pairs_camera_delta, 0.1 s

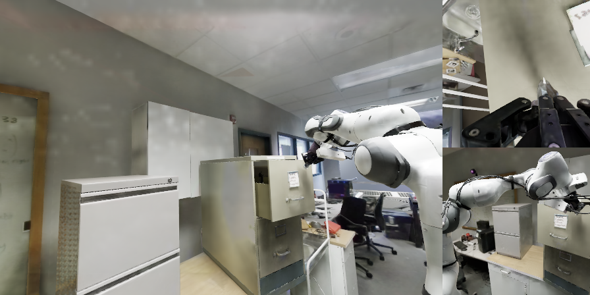R 480 106 1008, -20 76 62, -98 -16 -11, 0. Camera 729, -3 -99 10

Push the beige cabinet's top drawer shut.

position x=-40 y=+11 z=+70 rotation rx=+2.4 ry=+1.5 rz=+1.2
